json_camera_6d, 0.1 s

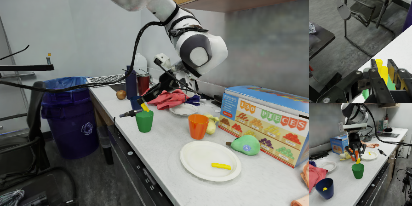R -52 -12 627, -78 49 39, 22 -36 91, 23. Camera 357, -1 -93 -37
{"arm": {"position": [-0.052, -0.012, 0.627], "rotation": [-0.579, -0.797, -0.172, 0.224, -0.358, 0.906], "gripper": 0.023}}

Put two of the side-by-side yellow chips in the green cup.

{"arm": {"position": [-0.049, -0.012, 0.629], "rotation": [-0.569, -0.803, -0.177, 0.226, -0.360, 0.905], "gripper": 0.000}}
